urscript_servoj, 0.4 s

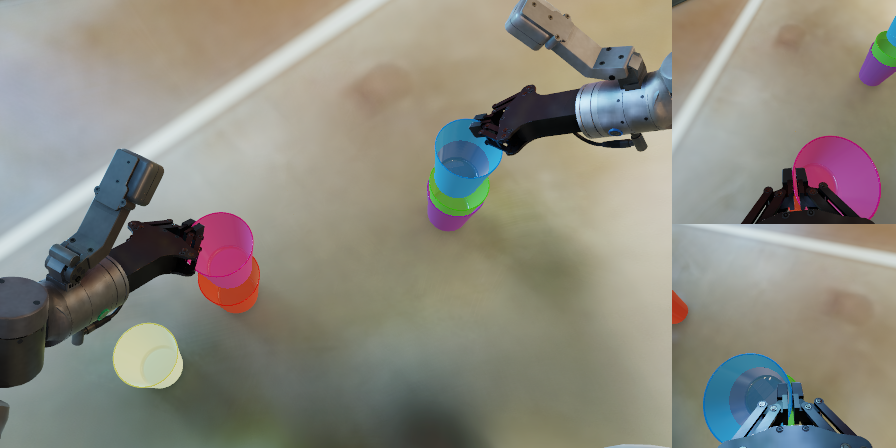R joints 23 40 -16 -89 10 48 59, 504 -196 201, 39 59 -70, 77 -63 -11, 4. L joints -10 50 23 -111 -47 46 -16, 450 155 179, 52 -56 -64, -66 -74 11, 4. Camera 137 53 905, 37 -8 -93, -20 -98 0
servoj([0.3998, 0.7045, -0.2797, -1.5617, 0.1722, 0.8346, 1.0223]) # right
rq_move(241) # right
servoj([-0.1663, 0.8810, 0.3973, -1.9297, -0.8121, 0.7975, -0.2833]) # left
rq_move(241) # left

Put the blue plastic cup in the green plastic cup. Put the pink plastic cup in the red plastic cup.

servoj([0.3977, 0.7128, -0.2716, -1.5440, 0.1742, 0.8198, 1.0273]) # right
rq_move(255) # right
servoj([-0.1354, 0.9021, 0.3806, -1.9408, -0.8174, 0.7769, -0.2889]) # left
rq_move(255) # left
